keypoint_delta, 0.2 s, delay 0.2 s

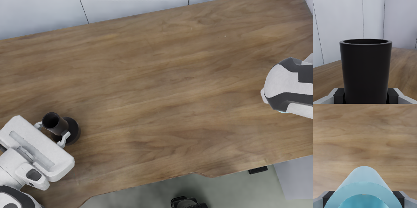R 354 695 271, -1 100 1, 97 0 22, 63. L -261 735 192, 57 25 78, 81 1 -59, 43. Camera 835, 0 94 33, 100 0 0

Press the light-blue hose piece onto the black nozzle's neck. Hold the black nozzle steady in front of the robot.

R456457499543501507463500487 L542495545498506488572508444
